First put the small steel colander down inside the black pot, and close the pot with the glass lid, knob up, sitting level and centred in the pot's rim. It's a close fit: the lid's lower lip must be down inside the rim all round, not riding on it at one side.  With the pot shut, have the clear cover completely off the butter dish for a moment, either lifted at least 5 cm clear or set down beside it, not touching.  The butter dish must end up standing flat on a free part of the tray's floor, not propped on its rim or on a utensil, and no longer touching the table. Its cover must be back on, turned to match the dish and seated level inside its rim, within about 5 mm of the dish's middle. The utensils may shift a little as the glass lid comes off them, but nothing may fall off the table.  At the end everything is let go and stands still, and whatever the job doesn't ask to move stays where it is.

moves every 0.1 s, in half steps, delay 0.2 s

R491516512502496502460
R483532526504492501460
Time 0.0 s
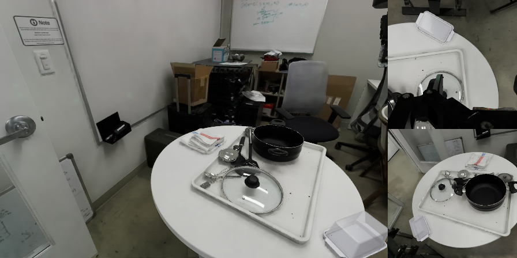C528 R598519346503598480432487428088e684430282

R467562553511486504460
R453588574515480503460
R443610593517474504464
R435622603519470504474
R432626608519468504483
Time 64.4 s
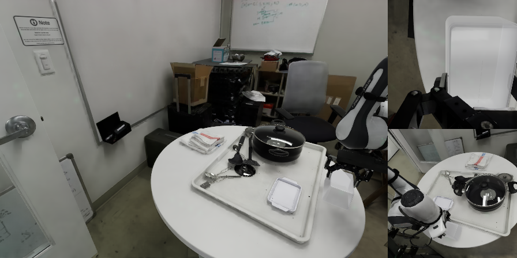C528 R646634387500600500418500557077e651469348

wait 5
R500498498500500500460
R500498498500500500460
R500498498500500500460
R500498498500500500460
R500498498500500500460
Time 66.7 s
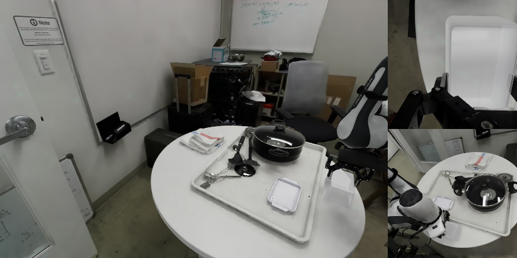C528 R646631388500600501417500556075e651465344

R429392487499502504490
R381424482
R350454479499502506490
R333478481501502504490
R329492488501502504490
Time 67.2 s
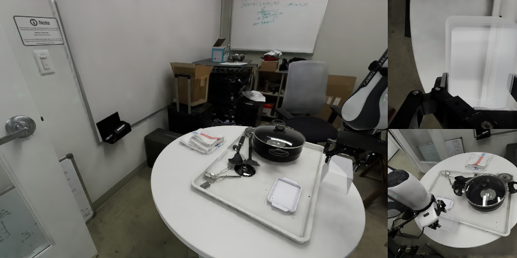C528 R633615387498600502418497557075e647455332

R329498496501502504490
R333502505501502504490
R359522512
R382538515500502502490
R424564517
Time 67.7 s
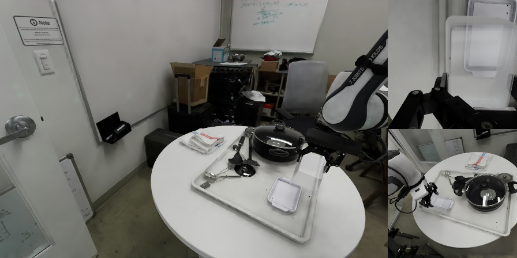C528 R602612383493600504418492557075e636456324

R455582517
R475586516
R481582517
R482566519
R479552517
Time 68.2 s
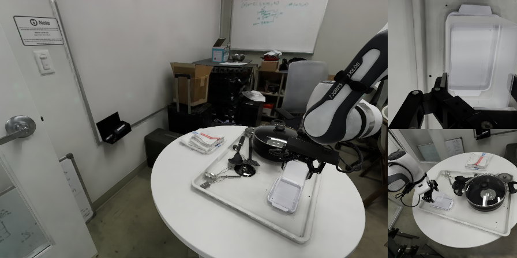C528 R594622383494600504418493556075e629464326

R479534517
R479522515
R480514513
R482510512
R484510510
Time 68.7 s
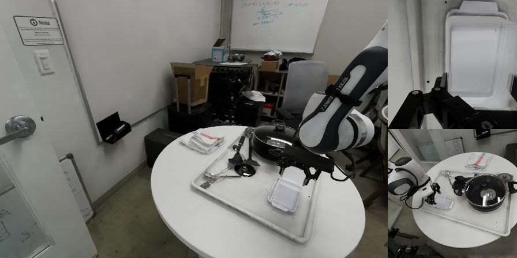C528 R594627383495600504418494557075e627469329

R486510509
R491510506
R497506505
hold
hold
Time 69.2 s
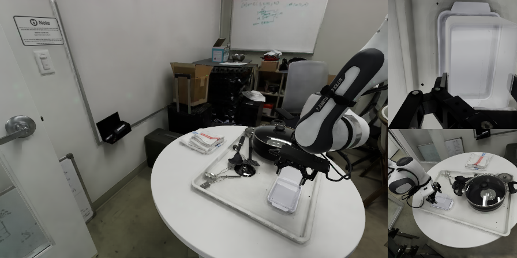C528 R592628385493600504419492558075e627470329

hold
R502496500
R502496500
R502496500
R502496500
R502496500
R502496500
R502496500
R502496500
R502496498
R502496498
R502496498
R502498498
R503498497
R503498497
R503500497
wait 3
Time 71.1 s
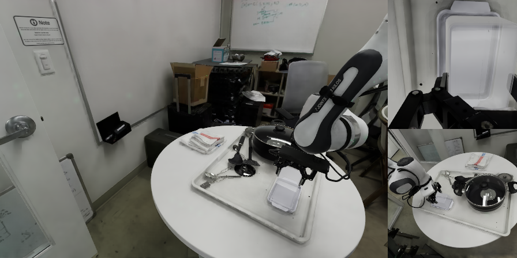C528 R592628385493600504418492557075e626471329

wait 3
R502504498500502498490
R503510497
R503514495
R501518496499504496490
R499522496497504495490
R498526498496504493490
R495526497496504493490
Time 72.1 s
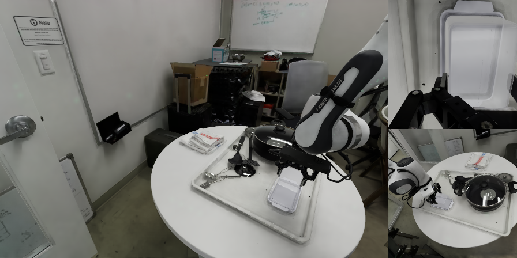C528 R593629384494600504418493557075e626471329

R494524499497504495490
R492524500
R492524500
R492524500
R492524500
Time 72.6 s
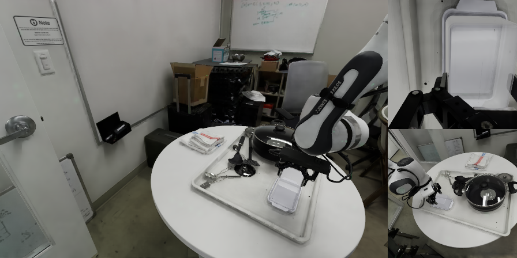C528 R593629384495600504418494557075e625471328

R494522499
R494520499
R498516500
R500512502
R500510502
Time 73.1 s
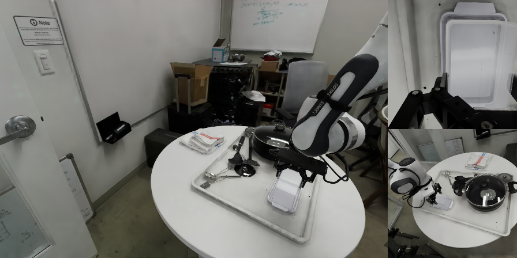C528 R592631384496600502419496559075e624472328

R500510502
R500510502
R501494504502498502490
R499478504
R499466506505498505490
R499454506506498507490
R499454504505498505490
R500458502505498505490
R506462499
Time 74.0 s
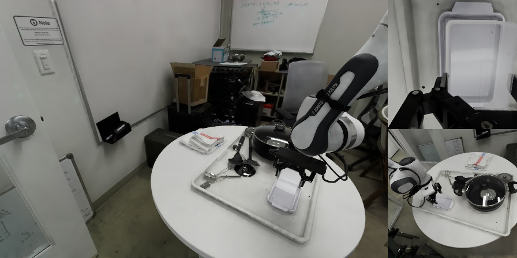C528 R591630385496600503420495559075e624472328

R508468498
R510470498
R510470498
R507472496
R505480497
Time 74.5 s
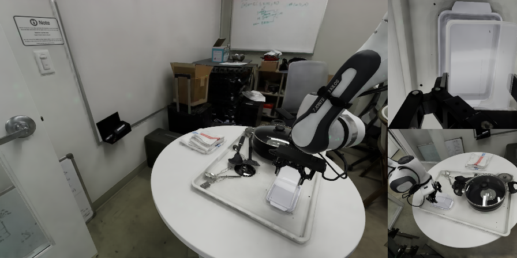C528 R591628385495600504420494559075e625470327

R503488497
hold
hold
R498506500
R497506503
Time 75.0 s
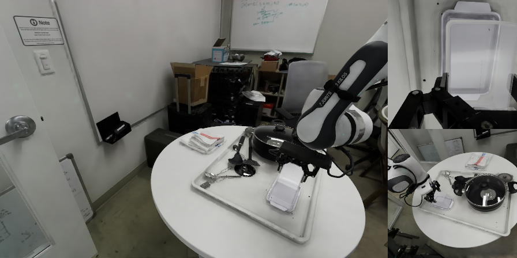C528 R592624384494600505419492559075e627467326

R497506503
R497506503
R497506503
R497506503
R497506505
R497506505
R497506505
R497504505
R498504502
hold
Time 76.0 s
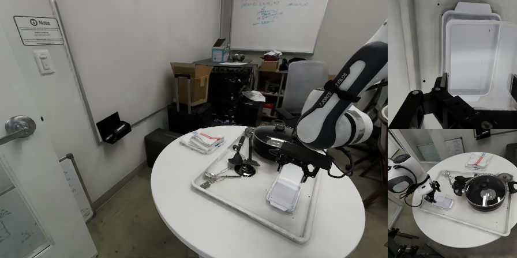C528 R592625384494600505419492558075e627468327

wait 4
R498502498
R495506497500504500490
R493510495
R490512494
R490510494
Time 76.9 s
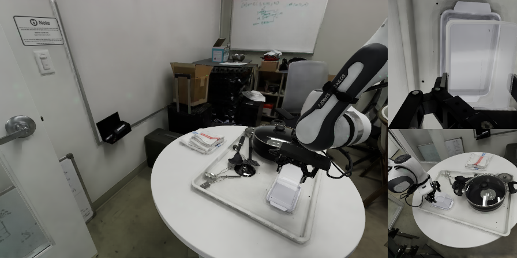C528 R592625385494600505419492558075e626468327

R491508496
R493504497
R493502497
R495502497
R495502495
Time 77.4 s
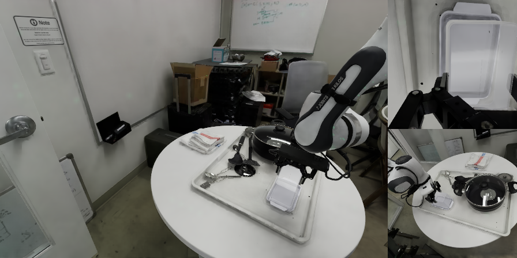C528 R591627385494600505419492558075e626469327

R497502495
R497502497
hold
hold
hold
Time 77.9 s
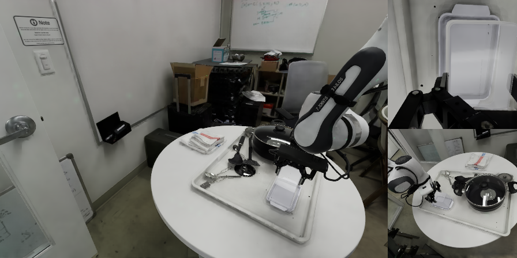C528 R591627384494600505420492559075e625470327

hold
hold
R500504500
R502508500498500498490
R503512497
